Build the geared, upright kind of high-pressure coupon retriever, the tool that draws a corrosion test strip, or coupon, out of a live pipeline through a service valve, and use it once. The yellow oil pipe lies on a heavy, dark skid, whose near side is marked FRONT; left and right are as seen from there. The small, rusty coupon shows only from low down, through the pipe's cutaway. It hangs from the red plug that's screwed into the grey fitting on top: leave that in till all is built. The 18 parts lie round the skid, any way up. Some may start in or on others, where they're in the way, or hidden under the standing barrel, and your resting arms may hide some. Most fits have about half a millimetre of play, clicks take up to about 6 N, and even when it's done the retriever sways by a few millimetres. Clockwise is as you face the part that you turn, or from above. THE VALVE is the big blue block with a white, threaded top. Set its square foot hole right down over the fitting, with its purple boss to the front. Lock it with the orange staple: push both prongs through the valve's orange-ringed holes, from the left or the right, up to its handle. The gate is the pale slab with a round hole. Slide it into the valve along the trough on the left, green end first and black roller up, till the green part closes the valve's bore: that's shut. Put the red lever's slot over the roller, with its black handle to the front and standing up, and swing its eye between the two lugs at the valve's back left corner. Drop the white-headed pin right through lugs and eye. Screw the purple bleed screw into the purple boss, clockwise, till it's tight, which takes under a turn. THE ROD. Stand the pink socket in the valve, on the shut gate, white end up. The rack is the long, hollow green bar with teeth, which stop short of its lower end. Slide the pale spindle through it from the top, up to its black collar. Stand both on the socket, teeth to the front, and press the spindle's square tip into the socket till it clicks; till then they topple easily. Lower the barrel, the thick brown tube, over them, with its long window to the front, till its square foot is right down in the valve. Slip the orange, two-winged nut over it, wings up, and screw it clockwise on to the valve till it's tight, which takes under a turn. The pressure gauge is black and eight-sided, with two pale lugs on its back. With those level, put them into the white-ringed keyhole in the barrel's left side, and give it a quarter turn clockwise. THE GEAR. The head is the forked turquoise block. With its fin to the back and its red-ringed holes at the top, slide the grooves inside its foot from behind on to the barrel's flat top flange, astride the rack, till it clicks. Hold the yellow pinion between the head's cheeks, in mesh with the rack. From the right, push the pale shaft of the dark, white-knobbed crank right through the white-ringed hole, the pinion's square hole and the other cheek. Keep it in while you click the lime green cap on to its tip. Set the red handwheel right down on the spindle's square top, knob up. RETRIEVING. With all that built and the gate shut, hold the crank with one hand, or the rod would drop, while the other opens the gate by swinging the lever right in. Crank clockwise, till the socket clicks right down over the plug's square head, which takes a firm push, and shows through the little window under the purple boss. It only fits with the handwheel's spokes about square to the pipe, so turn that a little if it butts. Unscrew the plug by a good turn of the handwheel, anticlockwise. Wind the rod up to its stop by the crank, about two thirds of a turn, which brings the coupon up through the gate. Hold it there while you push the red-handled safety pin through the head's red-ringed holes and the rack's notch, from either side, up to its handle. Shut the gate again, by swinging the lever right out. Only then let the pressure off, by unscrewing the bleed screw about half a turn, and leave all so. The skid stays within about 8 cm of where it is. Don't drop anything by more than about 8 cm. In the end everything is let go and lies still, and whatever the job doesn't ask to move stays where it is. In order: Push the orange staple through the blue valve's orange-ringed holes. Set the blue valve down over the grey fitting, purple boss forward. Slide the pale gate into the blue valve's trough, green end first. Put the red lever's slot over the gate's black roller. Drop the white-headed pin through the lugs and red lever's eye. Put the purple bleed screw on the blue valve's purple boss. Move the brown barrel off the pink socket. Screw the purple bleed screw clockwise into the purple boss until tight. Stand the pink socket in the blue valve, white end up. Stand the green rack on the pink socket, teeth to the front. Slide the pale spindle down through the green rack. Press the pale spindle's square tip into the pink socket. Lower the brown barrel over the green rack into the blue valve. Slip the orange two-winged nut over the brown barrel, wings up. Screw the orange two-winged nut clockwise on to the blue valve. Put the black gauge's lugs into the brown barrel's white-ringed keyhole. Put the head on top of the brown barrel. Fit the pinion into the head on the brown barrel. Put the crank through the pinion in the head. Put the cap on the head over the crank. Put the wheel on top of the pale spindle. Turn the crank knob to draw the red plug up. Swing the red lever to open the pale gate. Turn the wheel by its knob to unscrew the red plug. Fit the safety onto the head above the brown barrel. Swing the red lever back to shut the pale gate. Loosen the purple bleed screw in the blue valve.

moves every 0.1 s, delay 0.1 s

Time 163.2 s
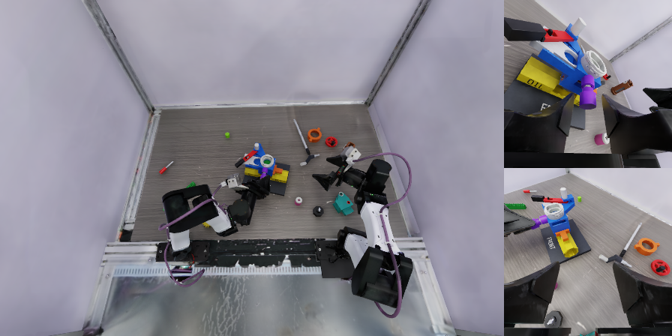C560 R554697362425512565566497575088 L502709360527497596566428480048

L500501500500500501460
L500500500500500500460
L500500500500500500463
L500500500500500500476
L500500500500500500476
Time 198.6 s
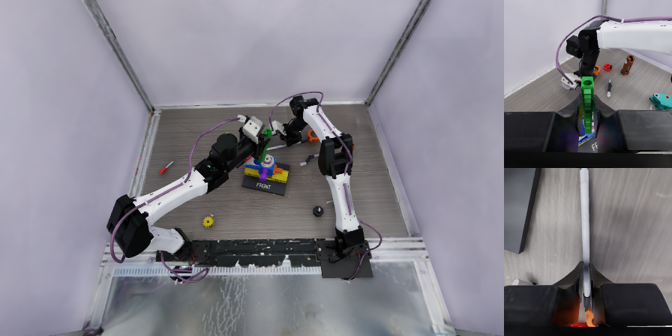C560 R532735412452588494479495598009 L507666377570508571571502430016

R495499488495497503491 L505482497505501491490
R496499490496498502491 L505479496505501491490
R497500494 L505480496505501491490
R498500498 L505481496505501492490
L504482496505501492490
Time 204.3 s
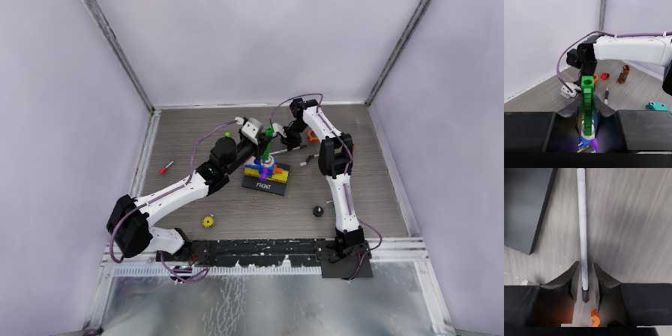C560 R532735408451587489477500597023 L509662376571499571571500429016

R510479507500514501500
R510484509498529501500
R511488507495540501500
R512484509496546501500
R511480513498547501500
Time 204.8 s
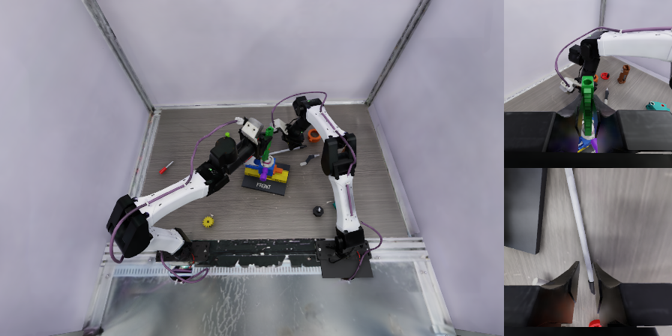C560 R535733407451587495499505600023 L509662376571499571571500429016

R511481513499548501500
R511484513498548501500
R512486512498549501500
R513487513498549501505
R513486513498549500505
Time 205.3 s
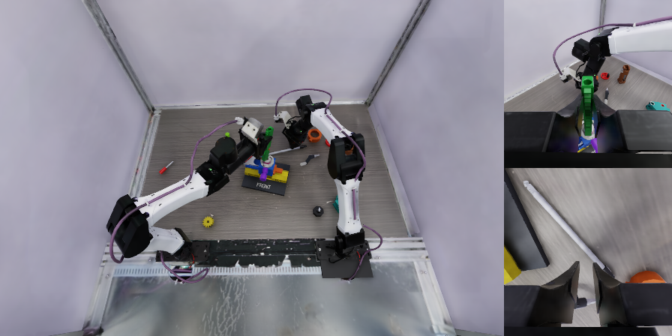C560 R537730407457589515550509586023 L509662376571499571571500429016

R513485513498549500500
R513485512498549500500
R513486510498549500500
R514487510499548500500
R514486510499548500500
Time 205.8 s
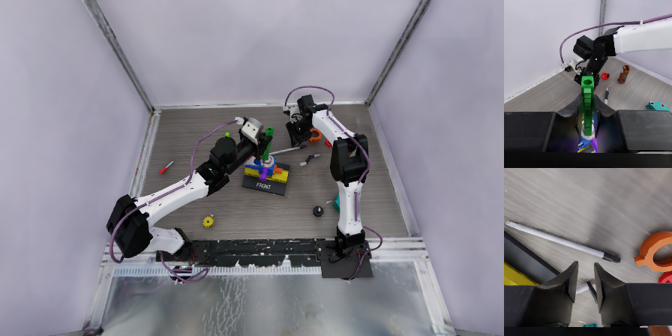C560 R540729409471591528585511552027 L509662376571499571571500429016

R514487509499548500500
R513487507498548499500
R512486506498548499500
R512486505498548498500
R510485506498548498500
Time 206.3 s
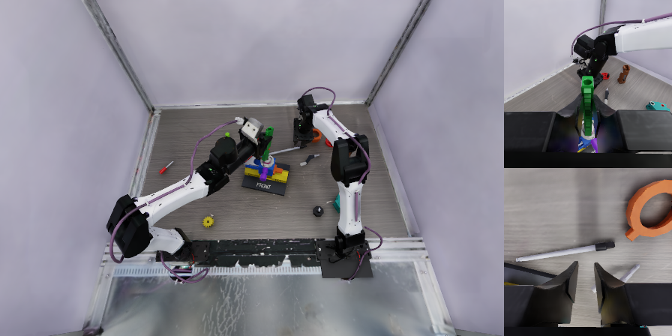C560 R544728409492594534599511494027 L509662376571499571571500429016

R510489505497548498505
R511495502495548498505
R512504499493548497505
R513510496491547496500
R513510496491547496500
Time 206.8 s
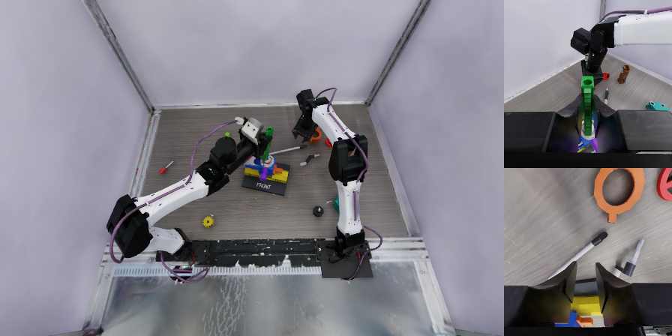C560 R545723412509595531582510444032 L509662376571499571571500429016

R513508496491546496500
R513508496492543496500
R514510495492540495500
R514513495492535495500
R514514497493531495500
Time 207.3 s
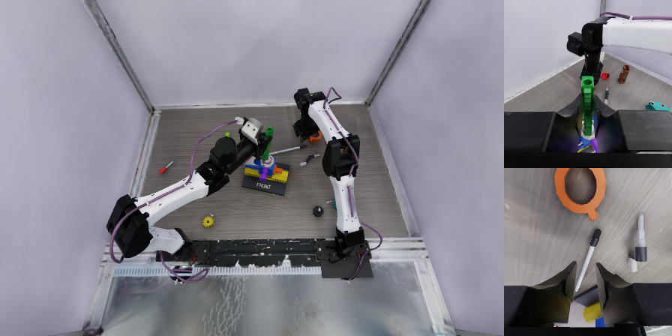C560 R546725413521596517545506411033 L509662376571499571571500429016

R513512496494522495500
R513509493495514495500
R513506493496508495500
R513504495497504495500
R513504495497503495500
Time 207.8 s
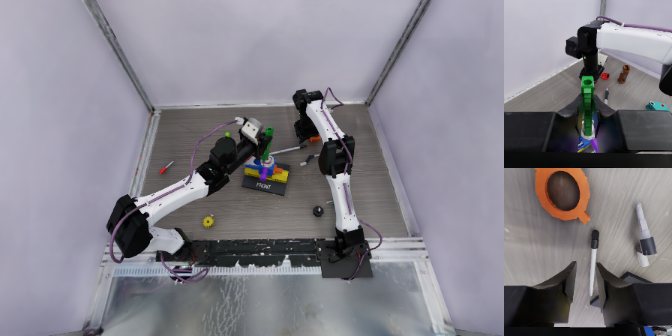C560 R547727414523597510526503404033 L509662376571499571571500429016

R513504495497502495500
R511504495497501496500
R507503496497501497500
R504503497498500498500
R502503499
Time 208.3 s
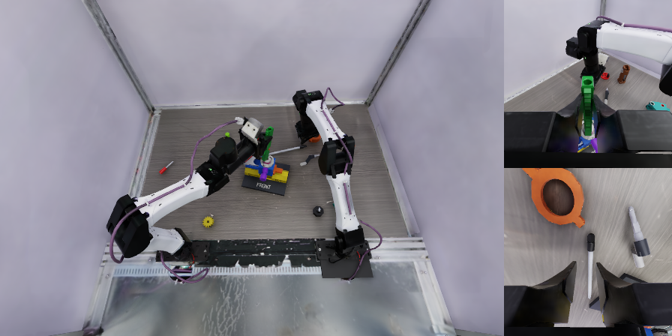C560 R548727413527596508525501403033 L509662376571499571571500429016

R501502502
R500501502
R499501502
R499500502
R499500502
R499500502
R499500502
R499500502
hold
R500502502
R500504502
R501506502
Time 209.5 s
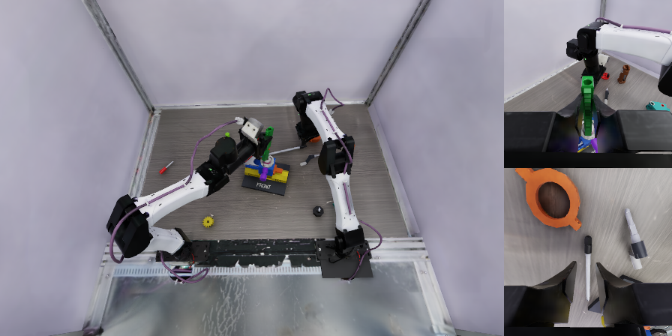C560 R549728412528596506525499403033 L509662376571499571571500429016

R501507501
R501509499
R501508498500500501500
R501505499
R501502499
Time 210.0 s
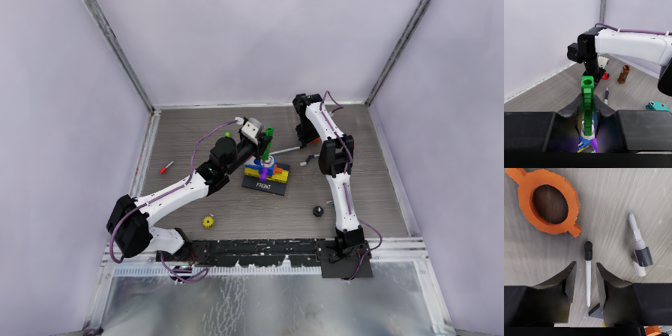C560 R550732412529596505524498403033 L509662376571499571571500429016

R501499500503500501500
R500494501504500501500
R500491503505499502500
R501489503505499502500
R501489504505499502500
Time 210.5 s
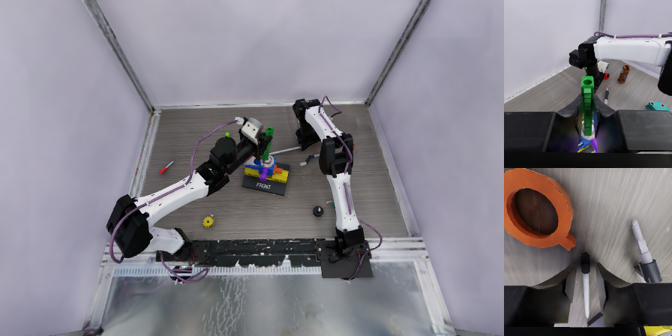C560 R551739411529596503524495403033 L509662376571499571571500429016

R502491503504499502500
R501492502503499501500
R502495501
R502498500
R503499499
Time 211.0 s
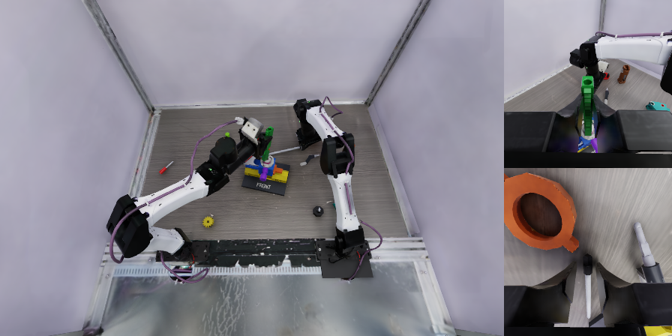C560 R551740412528596505523498403033 L509662376571499571571500429016

R503499499
R503499499
R503499499
R502499499
R503499499
R503499499
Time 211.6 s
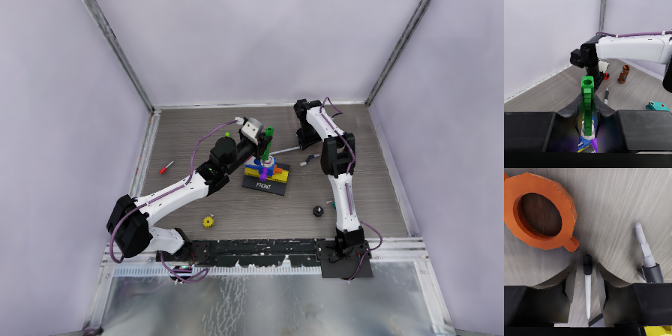C560 R551740412528596506524499403033 L509662376571499571571500429016

R502499499
R502499499
R502499499
R501499498
R501499498
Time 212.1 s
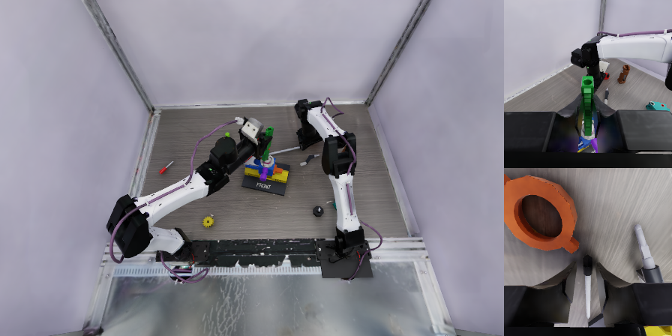C560 R552740412527596507524500403033 L509662376571499571571500429016

R501499498
R500499498
hold
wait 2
R500499499499500500467
R500499500500500500467
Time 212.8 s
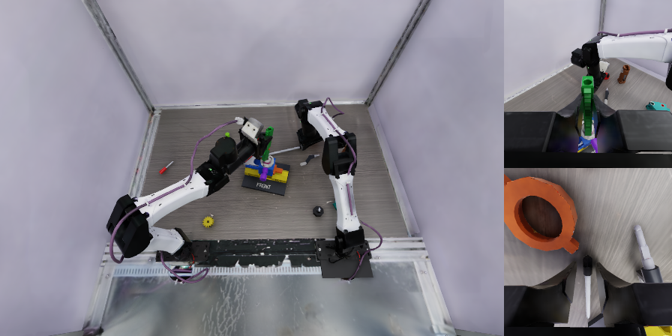C560 R552740412527596507524500403033 L509662376571499571571500429016

R500499500500500500477
R499499500500500500487
R498499500500500500487
R498499500500500500487
R498483500 L500501500
R499467500 L500503500501500499490
R503444512510496498490 L500506500
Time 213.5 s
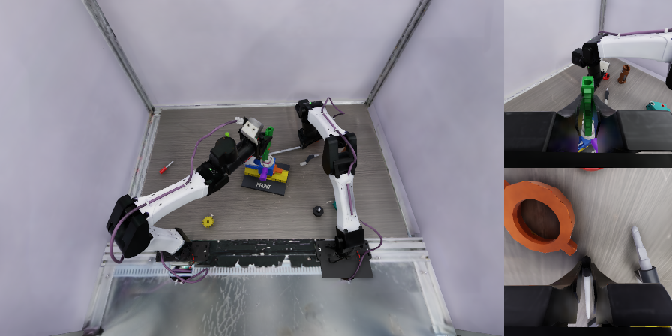C560 R553738412528596506524499403014 L509662376571499571571500429016

R508430523520492497490 L500509499
R507424524526489497490 L500511499
R503411528531486498490 L500511499
R494404534536485500490 L500508500
R488406537537483501490 L500507500
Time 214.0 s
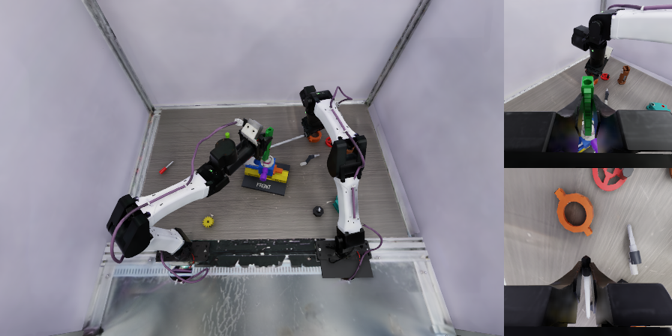C560 R554716417529592527533517407014 L509663376571498571571500429016

R482413533535482502490 L500507500
R477416531534481503490 L500508500
R470414526534479504490 L499507500
R463409522535477505490 L499505500
R456405516536475505490
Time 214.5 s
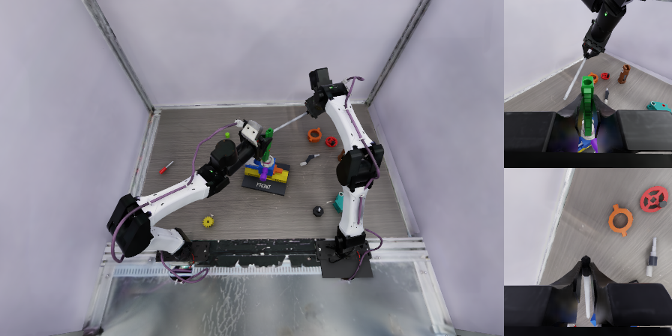C560 R553690425522578558547544423014 L509664376571498571571500429016

R454401511537474505490
R453400505537473505490
R453399500537472505490
R453399493538471504490
R452399487538470503490
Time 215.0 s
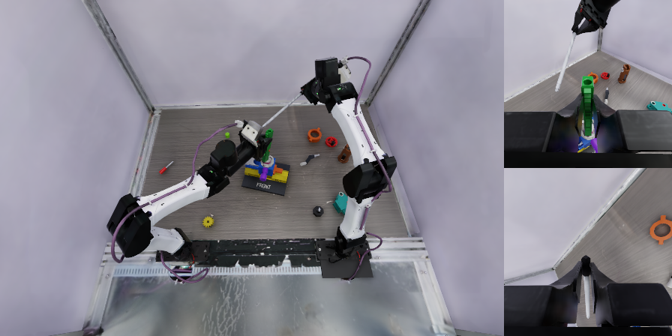C560 R541660426500552585562567459014 L508665376571498571571500429016

R452400479539469501490
R453398473540469500490
R454401464541468499490
R456402458543468497490
R457405449544467496490
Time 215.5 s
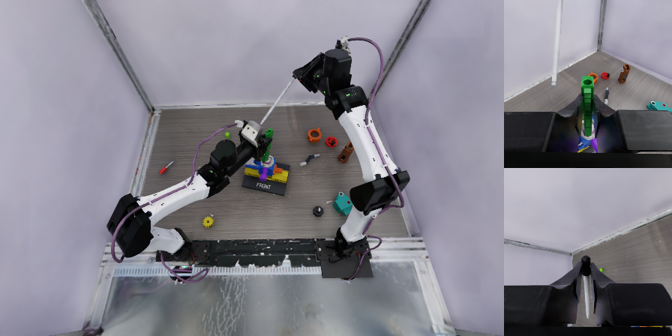C560 R530635419474522594570572502014 L508665376571498571571500429016

R458407443545467494490
R459414437546467492490
R460421432547467490490
R462433428547467487490
R464442427547468486490
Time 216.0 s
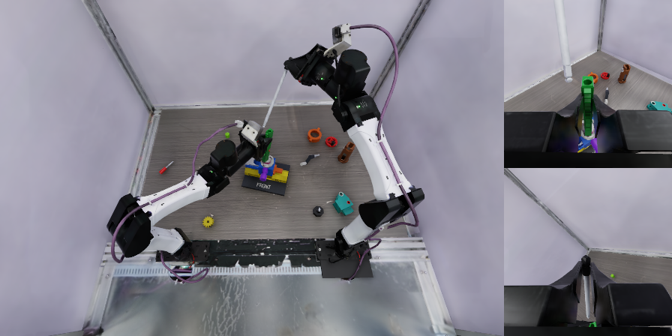C560 R518612402445491583567554551014 L508665376571498571571500429016

R467454430545470485490
R468464433543471485490
R471474442538474486490
R474481449533477488490
R481486463525483492490
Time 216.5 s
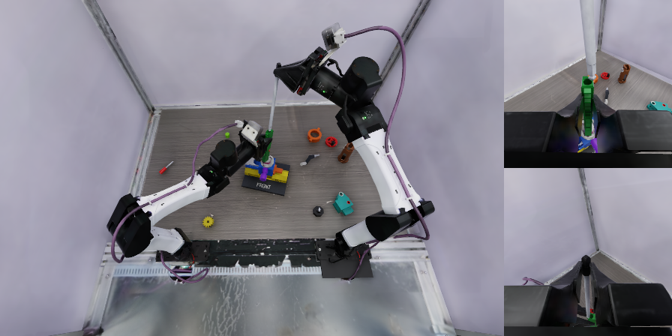C560 R509603383422477558554520582014 L508665376571498571571500429016

R487488473519488496490
R492488480514491499490
R494489483512493501490
R495490484511494502490
R495492485510494502490
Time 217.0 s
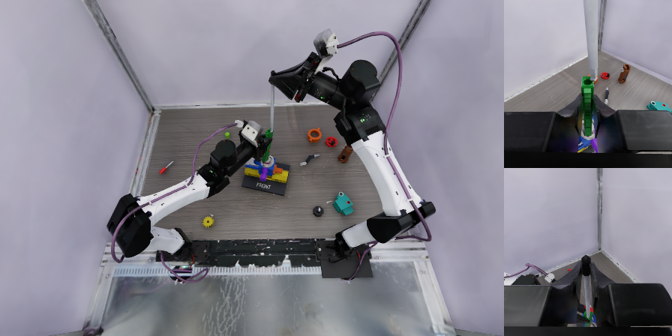C560 R506605378414478546546505589014 L508665376571498571571500429016

R495491486510494502490
R494491487509494502490
R493491489508494501490
R494491489507495501490
R494491490507495501490
